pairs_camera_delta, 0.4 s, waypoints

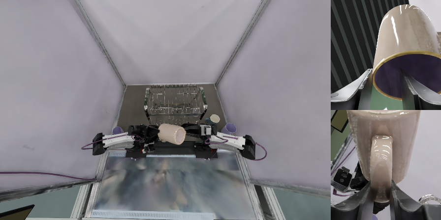R 79 120 564, -74 3 -67, -2 -100 -2, 18. L -26 115 526, 64 14 -75, 75 10 66, 34. Camera 960, -3 -50 -87

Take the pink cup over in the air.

R: position x=-2 y=+1 z=+2 rotation rx=-1.1 ry=+0.6 rz=-0.8 grip=-18 | L: position x=-2 y=+4 z=-2 rotation rx=+1.3 ry=+1.0 rz=+0.5 grip=+2
